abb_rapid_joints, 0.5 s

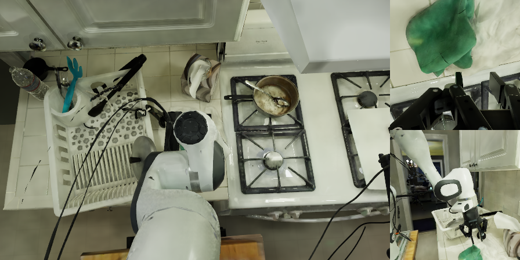R joints -21 0 3 -149 -20 160 100, 465 -157 129, 16 -16 -97, 97 -14 19, 40. Camera 254 -98 975, 28 -2 -96, -8 -100 0
MoveAbsJ [-21.5,0.1,2.6,-148.6,-20.2,160.4,100.0], vmax, fine, tool0;
g_MoveTo 40.0;

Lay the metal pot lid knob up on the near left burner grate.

MoveAbsJ [-17.0,-10.0,9.0,-153.3,-29.4,151.3,113.1], vmax, fine, tool0;
g_MoveTo 39.6;
